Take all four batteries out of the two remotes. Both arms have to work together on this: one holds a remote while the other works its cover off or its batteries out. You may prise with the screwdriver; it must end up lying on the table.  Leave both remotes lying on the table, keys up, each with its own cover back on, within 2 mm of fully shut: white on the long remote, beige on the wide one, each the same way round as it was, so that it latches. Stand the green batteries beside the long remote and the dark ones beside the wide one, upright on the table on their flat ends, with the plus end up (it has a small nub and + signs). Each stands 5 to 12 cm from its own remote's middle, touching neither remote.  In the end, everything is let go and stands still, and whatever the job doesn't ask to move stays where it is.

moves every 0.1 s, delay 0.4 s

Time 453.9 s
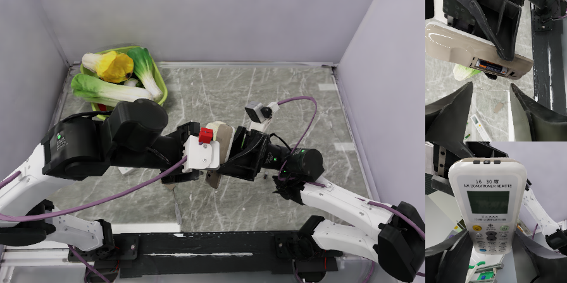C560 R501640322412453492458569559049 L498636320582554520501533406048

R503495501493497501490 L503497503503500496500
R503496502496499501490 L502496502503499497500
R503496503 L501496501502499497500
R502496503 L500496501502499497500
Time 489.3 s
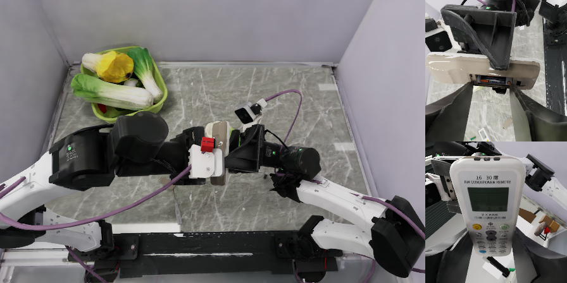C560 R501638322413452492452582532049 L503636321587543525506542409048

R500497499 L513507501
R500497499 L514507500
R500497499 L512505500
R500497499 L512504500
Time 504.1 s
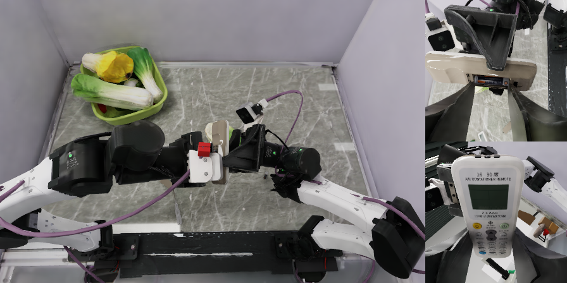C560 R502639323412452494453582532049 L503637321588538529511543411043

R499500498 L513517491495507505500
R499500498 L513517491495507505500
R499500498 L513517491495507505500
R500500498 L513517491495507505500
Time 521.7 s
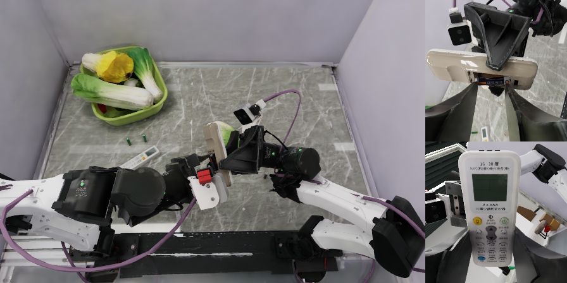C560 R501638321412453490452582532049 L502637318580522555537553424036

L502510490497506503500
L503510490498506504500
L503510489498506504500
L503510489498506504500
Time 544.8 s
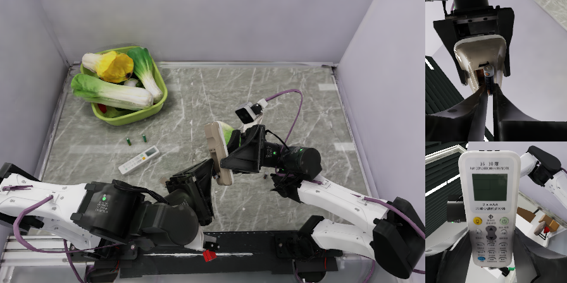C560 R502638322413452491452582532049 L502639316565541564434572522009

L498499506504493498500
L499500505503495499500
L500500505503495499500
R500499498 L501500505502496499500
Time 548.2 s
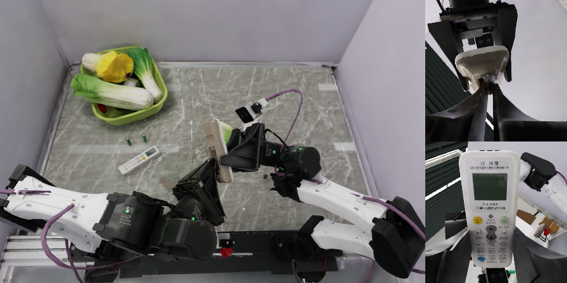C560 R501638323412452494453583531049 L503639318556532577434573518009

R500500497 L505502502
R500500497 L505502502
R500500497 L505502502
R500500497 L505502502
R500500497 L505502502
R500500497 L505502502499501500508
R500500497 L505502502
R500500497 L505502502
R500500497 L504501501
R500501498 L503501501
R500501498 L502501501501499500500
L502501501503496499500
L501501501504494498500
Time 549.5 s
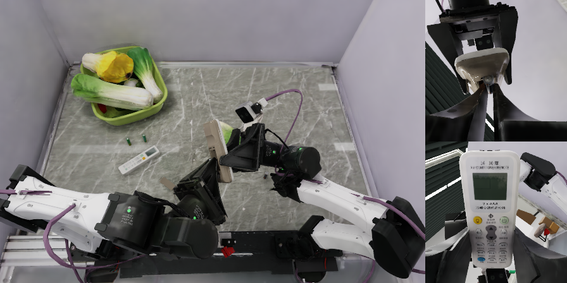C560 R501638323412452494453582531049 L504639319556532577434573518010

L501501501505492497500
R500501498 L501501501505491496500
R500501497 L501501500505491495500
R501501497 L501501500503493496500
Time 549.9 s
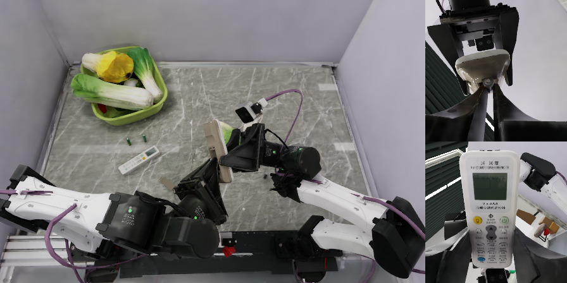C560 R501638323412452494453582531049 L504639319555531577434573518010

R501501497 L501501499501496496500
R500501497 L501501499499498497500
R501501496 L501501498498500497500
R501501496 L502501498
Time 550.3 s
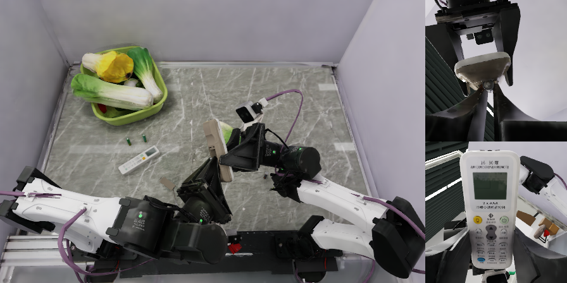C560 R501638323412452494453582532049 L504639320549525583434573517010

R501501496 L502501498
R501501496 L502501498
R501501496 L502501498
R501501496 L502501498
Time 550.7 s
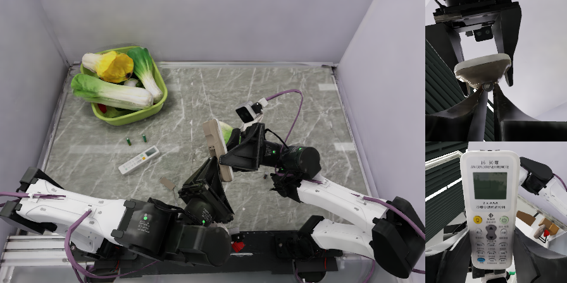C560 R501638323412452495453582531049 L504639320547523585434573516010

R501501496 L502501498
R501501496 L502501498
R501501496 L502501498
R501501496 L502501498
R501501496 L501501498498500498504
R501501496 L502501498
R501501496 L502501498
R501501496 L502501498
R501501496 L502501498
R501501496 L500500497498502499500
R501501496 L499499497498503500500
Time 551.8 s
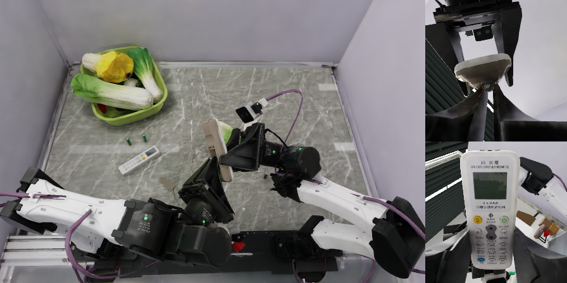C560 R501638323412452495453583531049 L504639320547523585435574516010

R501501496 L498499497497504500500
R501501496 L497498496497504501500
R501501496 L495498496496505501500
R501501496 L494497496496506501500
R501500497 L491496495495508502500
R501500497 L488495494494510503500
R501500498 L488495495496508504500
L485493496497508504500
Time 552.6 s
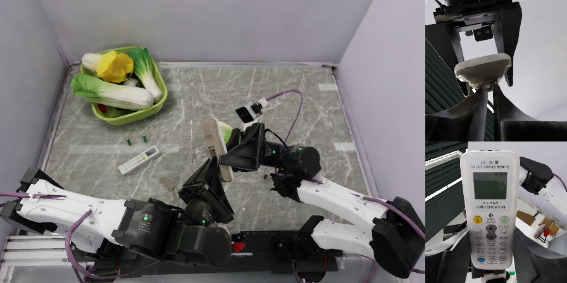C560 R501638323412452494453583531049 L504639320547523585435574516010

R501498501 L484492497498507505500
R501498502 L483491497498506505500
R501497502 L481489497498506505500
R501497503 L478488498498506505500
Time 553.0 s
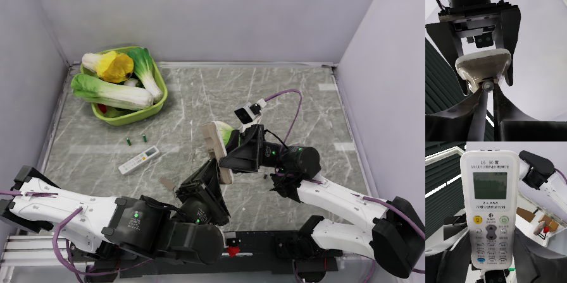C560 R501639322412453492453583531049 L504640318553529580436575516010

R501497504500502502490 L477487499499506504500
R502497504499503502490 L477487501500504503500
R502497505499503502490 L478487502502502503500
R501498505499502501490 L480487503
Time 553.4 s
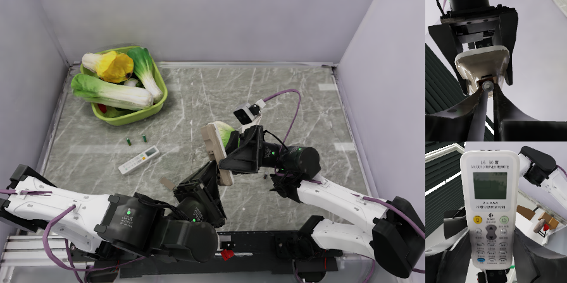C560 R501639321412454490453583531049 L504640317557533575435574517009

R499501506498502500490 L482486503
R498503506497502499490 L482485503503498500500
R497504507497501498490 L483485503502498499500
R497504506497501498490 L485486503502498498500
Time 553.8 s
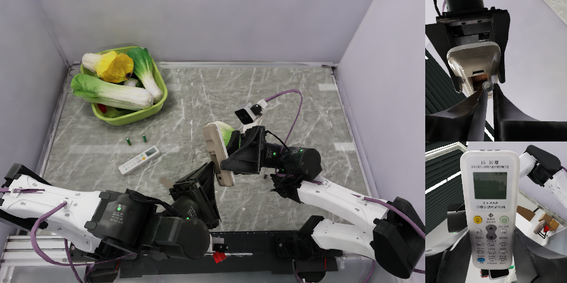C560 R502638320413452490451581533049 L503641317560537571433572518009

R497505505497500498490 L490489503502497497500
R497505503498500498490 L495494503501497497500
R497505503498500498490 L500498501
R497504502 L503501500
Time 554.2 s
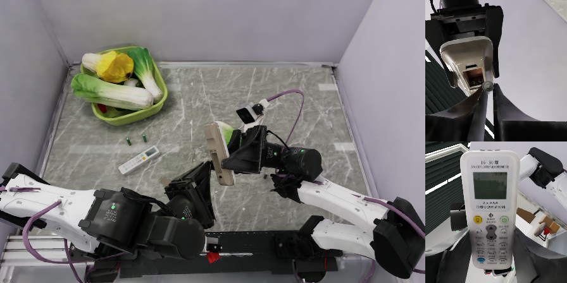C560 R502637321414451491451580534049 L500639317559538571431570520009

R498504502 L504501499
R499503501 L504502499
R499502501 L504502499
L504502499
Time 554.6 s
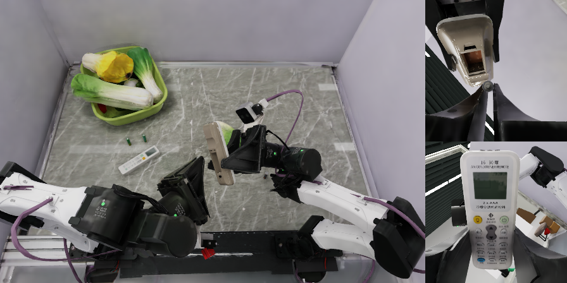C560 R502637321413451491451581533049 L497637318559536573433571520009

L503501499
L502501499
hold
hold
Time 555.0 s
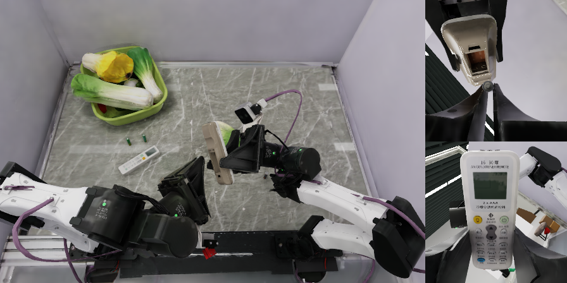C560 R501638322413452492452582532049 L497637318558535573433571519009

hold
hold
hold
hold
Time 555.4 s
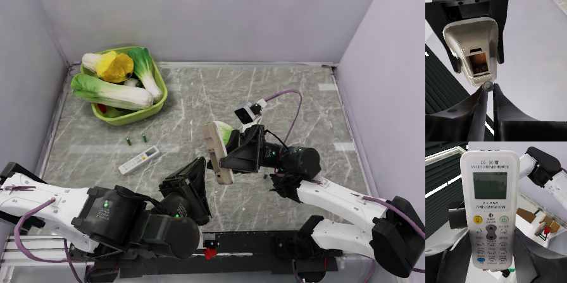C560 R501638322413452492452582532049 L498637318558535573433572519009

L492495497497507503500
L483488495493513506500
L466484507487510501500
L449481521482504496500
R500502499507503500490 L441489536480493489500
R499505497513506501490 L441498544479484485500
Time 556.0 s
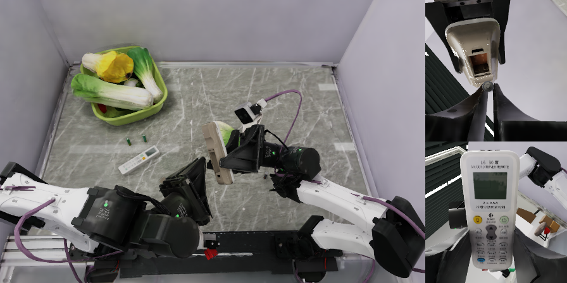C560 R501638322413452492452582532049 L498637317559536572433572519009

R498508496523511502490 L446504540480479481500
R498510495529513503490 L451507534480478479500
R499509494536516504490 L451509528482478476500
R499508492540517505490 L451509524483477473500
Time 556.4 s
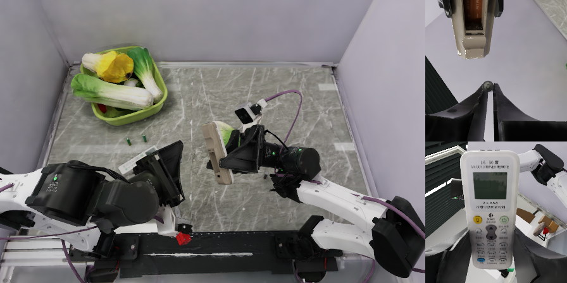C560 R501639322413452492453581534049 L484629325563540566442581507009

R500507491543518506490 L465510522484478471500
R500506490544517506490 L480509523484478468500
R500505492545518506490 L513517533483480468500
R501504493545518506490 L541525544482481469500
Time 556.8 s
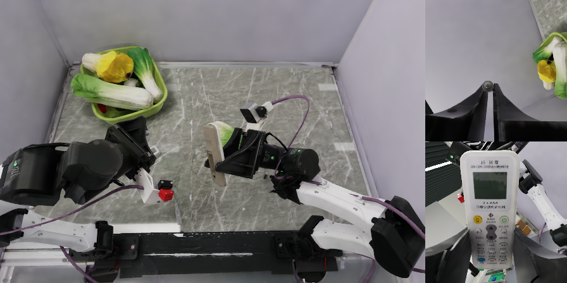C560 R500642323412453493458570558049 L465628337553538576464591480009

R501503493546517507490 L558535555482484469500
R501503493545517506490 L563539563483485469500
R501503493545517506490 L551542566485484467500
R502502492545516507490 L541538567488484465500
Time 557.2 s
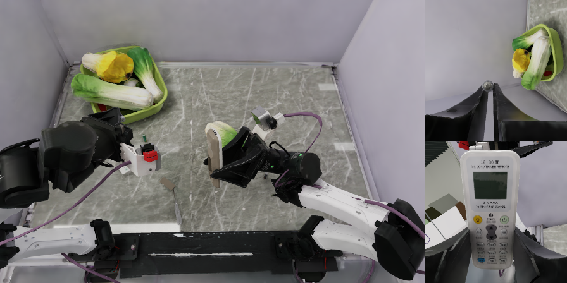C560 R500644323412453491471536589049 L455631347539534585504592461009

R503500492545516507490 L528534566491484464500
R503500493545516507490 L523536569493484464500
R504497492545516507490 L527544565492488466500
R505495491545516508490 L532549561492491467500
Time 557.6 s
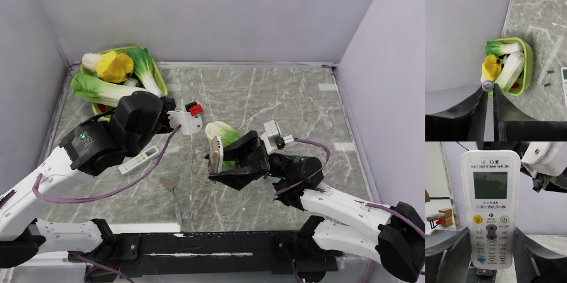C560 R500645323413452489486502599049 L470646365530543585528582449009

R505493490545516509490 L551547539492500471500
R505495490544516508490 L566542520493506475500
R506494489544516509490 L577537500494512479500
R507492488544516509490 L582535488494515481500
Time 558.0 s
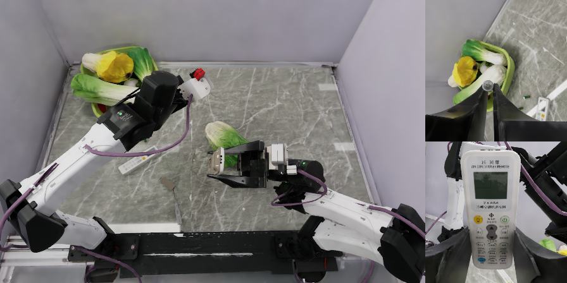C560 R501645324413452486505463593049 L474660386525543587559564451009

R507491486544515509490 L582537478493516483500
R508491486544515510490 L578540475492515485500
R508492485542515509490 L574542471492515486500
R508493485540514509490 L571543467491515487500
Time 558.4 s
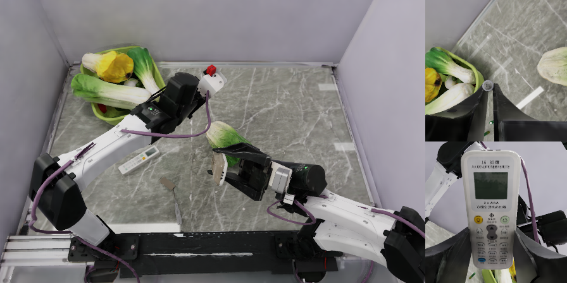C560 R503644323414452482524432569049 L490675393534545582569547445009

R507492483537512509490 L567543461490515488500
R506494484533510508490 L565542457490515488500
R505496485527508506490 L562542452490515489500
R505496485523506505490 L559544449489515489500
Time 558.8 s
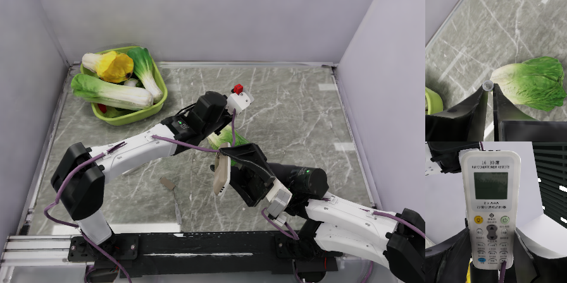C560 R505642321415452479540415533049 L514688385551547573565535432009

R503496487516503504490 L554544445488514490500
R502498488511500502490 L550544443488514491500
R500501490506498500490 L544542442488513491500
R499502491504497499490 L540541443489513492500
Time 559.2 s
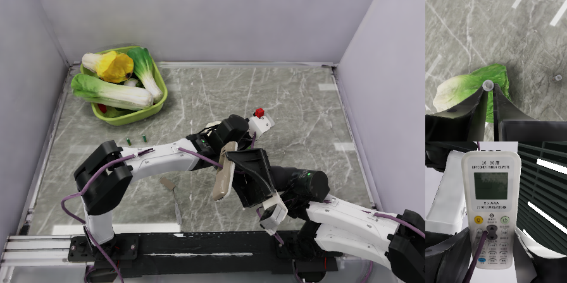C560 R507640318416452476549413499049 L535704370565549558556522420009

R499501491502496499490 L529541453490511493500
R499501491502496499490 L522541464492509494500
R499501492501496499490 L512538479495506495500
R500500495 L507534489497504495500
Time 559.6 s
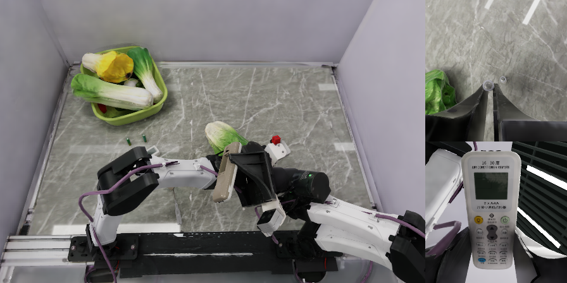C560 R508639317416452475551415491049 L548717355573551546548511413009

R500500497 L504521495499503496500
L503508497499502496500
L504499497500503496500
L503497498500502496500
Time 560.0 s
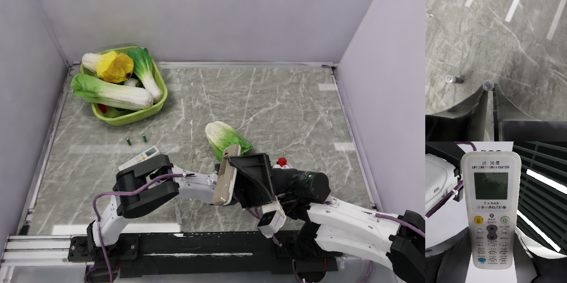C560 R507640316416453472551415491049 L554730344577552537542503409009

L501499498499503497500
L500500497499502498500
L499501497
L500501498
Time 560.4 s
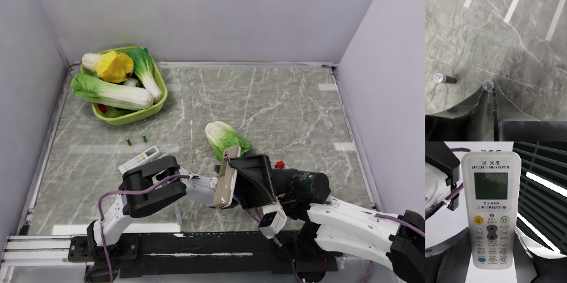C560 R507640315417453470551415490049 L555734344578551537542502409009

hold
hold
hold
hold
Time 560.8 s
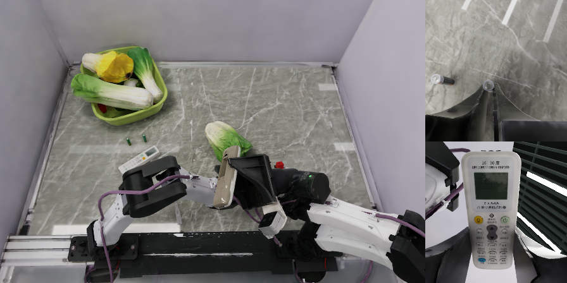C560 R507640315417453470551414491049 L555734344579550536541501409009

hold
L499502501
L499505501
L499507501
